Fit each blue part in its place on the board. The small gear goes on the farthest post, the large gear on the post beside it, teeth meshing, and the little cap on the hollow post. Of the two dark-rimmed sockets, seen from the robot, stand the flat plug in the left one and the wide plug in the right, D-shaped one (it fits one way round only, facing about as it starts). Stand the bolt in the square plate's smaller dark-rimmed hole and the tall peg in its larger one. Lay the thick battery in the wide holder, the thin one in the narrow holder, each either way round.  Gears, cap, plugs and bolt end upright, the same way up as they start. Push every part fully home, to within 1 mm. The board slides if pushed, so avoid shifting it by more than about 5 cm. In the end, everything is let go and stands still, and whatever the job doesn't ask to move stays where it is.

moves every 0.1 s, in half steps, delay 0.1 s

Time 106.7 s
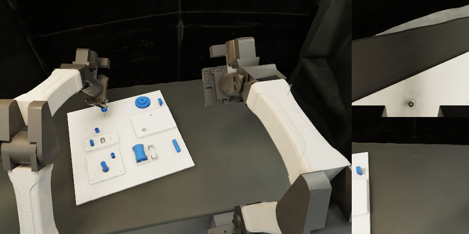C550 R536629377487570570598500518074 L434664403502584554600501495012

L503494517508500500490
L502494516508500500490
L502496513507498501490
L502496513506500500490
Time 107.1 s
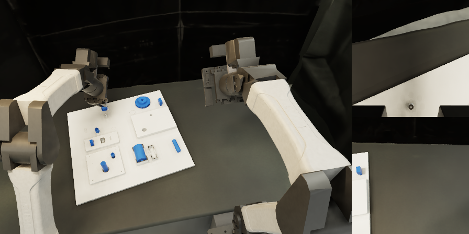C550 R536629377487570570598500518074 L434664403502584555600501495012

L502496510
L500494508
L502496507
L501498504
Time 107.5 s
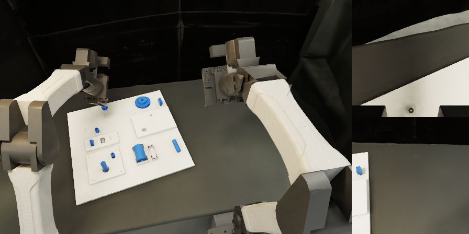C550 R536629377487570570598500518074 L434664405503582556600501495012

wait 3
L500494511506498500490
L500488520511500500490
L500496520510500498490
L500504514
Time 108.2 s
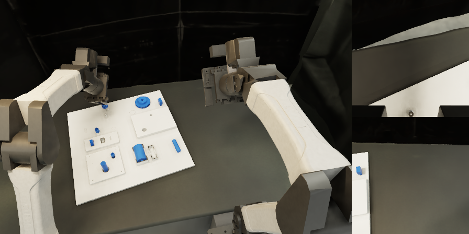C550 R536629377487570570598500518074 L434663406503581559600501495012

L500516506500500500490
L501526501
L500534497494500500490
L500538497492500500490
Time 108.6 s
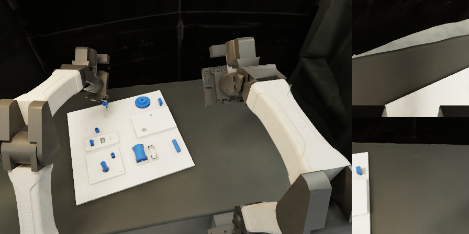C550 R536629377487570570598500518074 L434662408503579561600501495012

L500540497492500500490
L501538499492500500490
L500528503
L500520506
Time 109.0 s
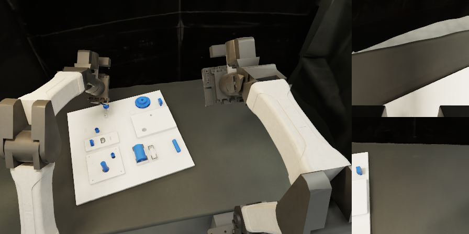C550 R536629377487570570598500518074 L434667408503581559600501495012

L500516508
L502516507
L500516503
L499514499497500500490
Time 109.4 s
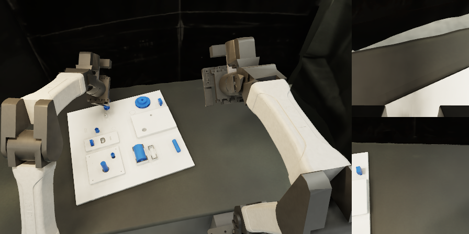C550 R536629377487570570598500518074 L434669409503581559600501495012

L500514497
L501518496494500500490
L500520497
L500522500
L500520500
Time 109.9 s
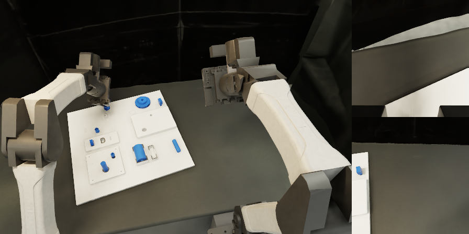C550 R536629377487570570598500518074 L434669409503581558600501495012

L500516500
L499510499
L500508497
L500508497
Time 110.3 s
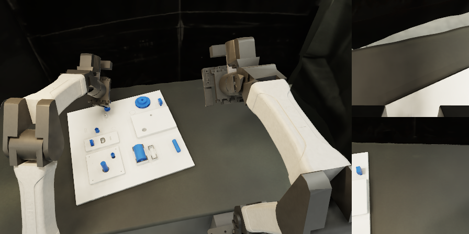C550 R536629377487570570598500518074 L434671409503582558600501495012

L500508497
L500508497
L500506497
L500502497
L500502497
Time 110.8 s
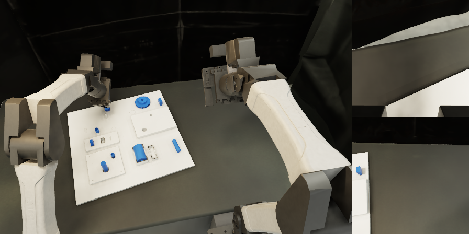C550 R536629377487570570598500518074 L434671409503582557600501495012

L500502497
L500504497
L500502497
L500502497
hold
L500502497
L500502497
L500502497
L500500497
L499498499
L499498499500500500514
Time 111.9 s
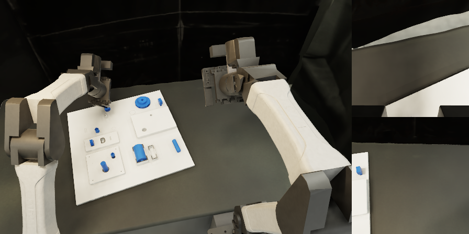C550 R536629377487570570598500518074 L434671409503582557600501495012

L500498500500500500514
L500498500500500500513
hold
hold
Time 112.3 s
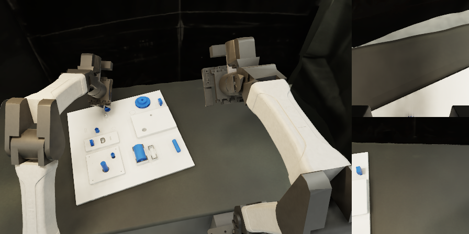C550 R536629377487570570598500518074 L434671409503583556600501495025

L500496503
L500496503
L500488503
L500482503506500500500
L500470503507500501500
L499460501508500500500
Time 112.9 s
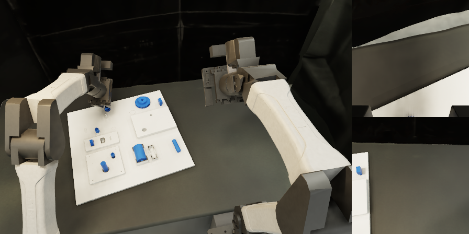C550 R536629377487570570598500518074 L434671409503583556600501495025

L514452503511502500500
L530446504511506500500
L575436512514514500500
L619426518518522498500
L657422525520530497522
L697428530522538488520
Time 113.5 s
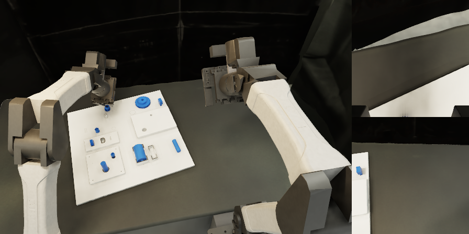C550 R536629377487570570598500518074 L439668410501582557600505492032

L681446523520536488511
L622486507507524493500
L547514501499510496500
L497518506
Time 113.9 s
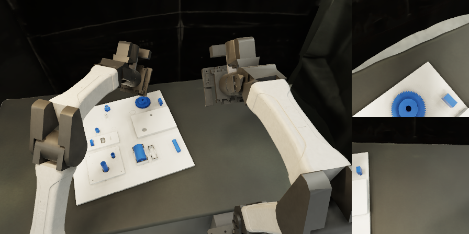C550 R536629377487570570598500518074 L468657413517574564596502472047

L487510502
L489502503
L493500502
L494500500
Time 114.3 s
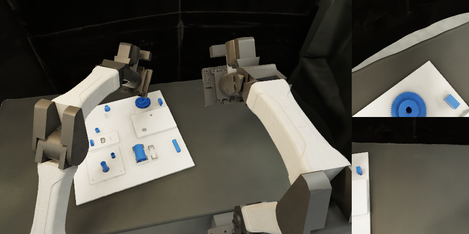C550 R536629377487570570598500518074 L468660413517575564596502472047

hold
hold
hold
hold
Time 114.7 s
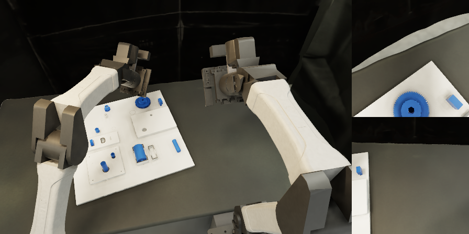C550 R536629377487570570598500518074 L467660414517575564596501473047

hold
L502512507
L503524514
L505542524
L503556534
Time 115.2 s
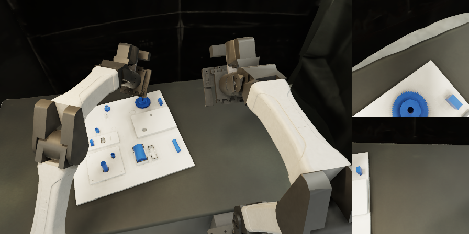C550 R536629377487570570598500518074 L468661414517576563596501473047

L502550533
L503534531507498498500
L506508531511500497500
L509496531514500497500
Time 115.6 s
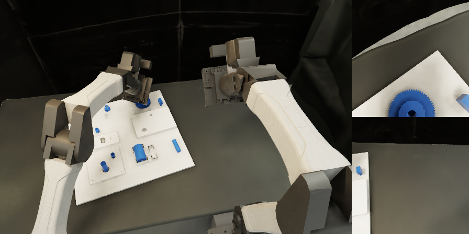C550 R536629377487570570598500518074 L467671414516579559596501473047

L507494530514500497500
L506496525511500497500
L505498521510500498500
L505500518507500498500
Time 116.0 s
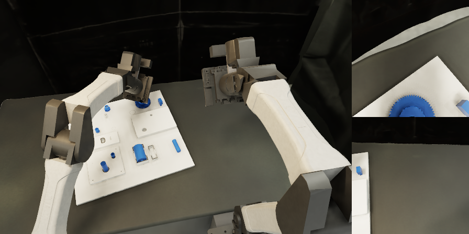C550 R536629377487570570598500518074 L468671416517578561596501473047

L505500518507500498500
L505500518507500498500
L504496515507500498500
L503492514507500498500
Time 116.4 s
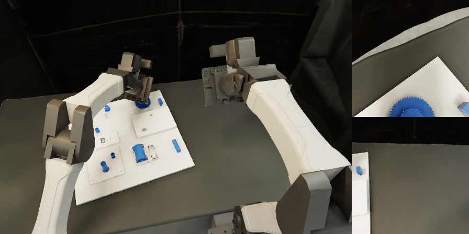C550 R536629377487570570598500518074 L468672417517577561596501473047

L502490510
L500494506
hold
hold
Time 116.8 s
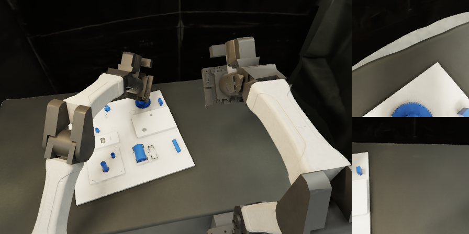C550 R536629377487570570598500518074 L468671418517575564596501473047

hold
hold
L499500499499500501460
L499498499499500501460
L499498499499500501466
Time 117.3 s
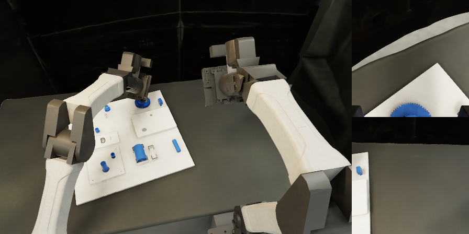C550 R536629377487570570598500518074 L468671419518575564596501473031

L499502496499500501470
L500504494499500501470
L499504496499500501470
L499498496
L500490494
L500480494503500500490
L500468494
L496456490
L490442487504498499490
L473412474504494499490
L454384461506490500490
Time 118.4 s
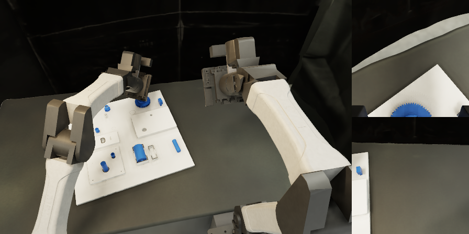C550 R536629377487570570598500518074 L468670419517575564596501473030

L421382437507484498490
L397394419510480498490
L376432404510474498490
L369456411516472498490
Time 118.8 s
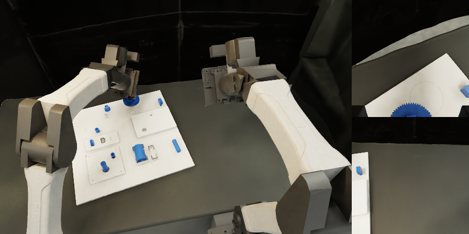C550 R536629377487570570598500518074 L457658408513575564598500479030

L389482437518474498490
L410494460520480500490
L446504498523488500490
L471512516520494500490
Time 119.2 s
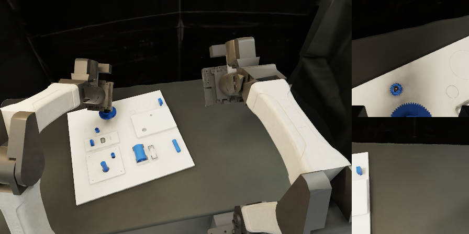C550 R536629377487570570598500518074 L439660395506576565600500491030

L488506524518498501490
L495504526517500500490
L496510516511500500490
L494518506
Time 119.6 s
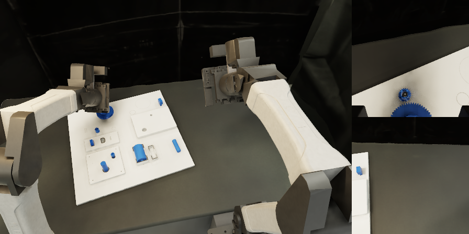C550 R536629377487570570598500518074 L436662397504571570600500494029

L496520499
L496518496
L497516494
L497516494
